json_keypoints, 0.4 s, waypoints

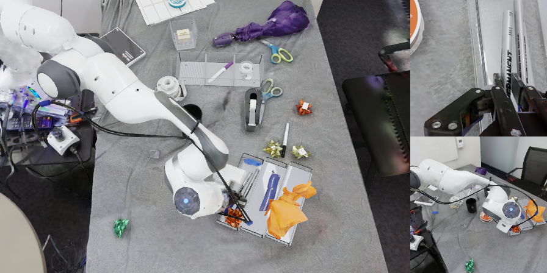R 680 -455 26, 44 30 -85, 81 -53 24, 18. Camera 561 -820 1161, 3 46 -89, 100 -6 0
{"arm": {"points": [627.5, -490.2, 127.8, 665.2, -444.7, 21.7, 695.7, -464.6, 30.6]}}

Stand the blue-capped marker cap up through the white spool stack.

{"arm": {"points": [627.6, -490.2, 127.3, 670.5, -448.1, 22.8, 690.4, -461.1, 28.6]}}
